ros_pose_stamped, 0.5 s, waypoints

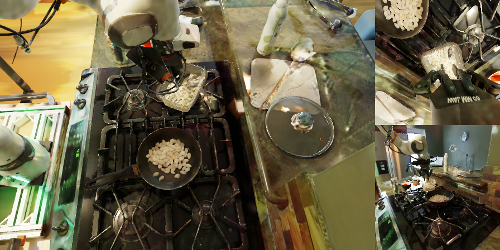R 545 184 157, 8 -1 -100, -67 74 -6, 33. Camera 559 -309 798, 3 46 -89, 100 -5 0
pose: {position: {x: 0.5447, y: 0.1835, z: 0.1570}, orientation: {x: -0.359, y: 0.932, z: -0.019, w: 0.037}}
gripper: {position: 0.0333}

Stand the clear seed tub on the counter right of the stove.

pose: {position: {x: 0.5048, y: 0.2266, z: 0.1775}, orientation: {x: -0.541, y: 0.837, z: -0.067, w: 0.042}}
gripper: {position: 0.0336}
